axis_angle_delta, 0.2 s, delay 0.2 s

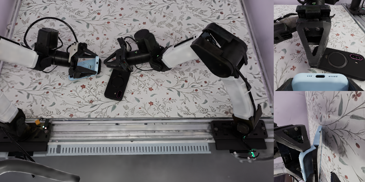R 265 93 63, -2 95 -32, -1 -32 -95, 21. L 253 146 76, 0 -95 -33, -100 0 1, 74. Camera -196 -1 798, 42 -2 -91, -2 -100 2

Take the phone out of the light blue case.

right position: -0.1 0.1 0.0; rotation: 0.46 -0.58 0.67 0.1; gripper: 2.1
left position: -0.2 0.2 -0.7; rotation: -0.43 0.48 0.76 0.8; gripper: 6.1
